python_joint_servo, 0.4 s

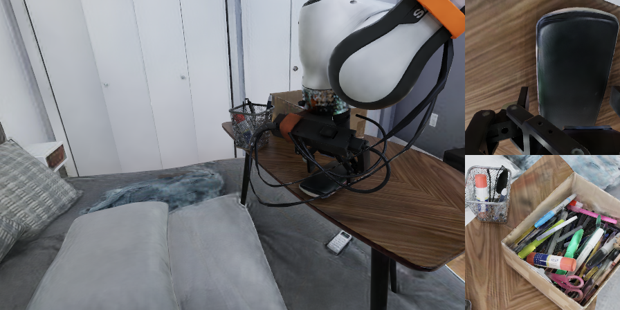R joints -6 -3 26 -139 -20 138 100, 473 136 13, 11 -20 -97, 90 45 1, 86. Camera 32 484 313, 87 -27 -41, -31 -95 -5
arm.servo_j([-0.097, -0.046, 0.459, -2.421, -0.347, 2.400, 1.748])
arm.gripper.move(0.086)

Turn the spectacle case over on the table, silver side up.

arm.servo_j([-0.075, -0.017, 0.530, -2.396, -0.608, 2.305, 2.023])
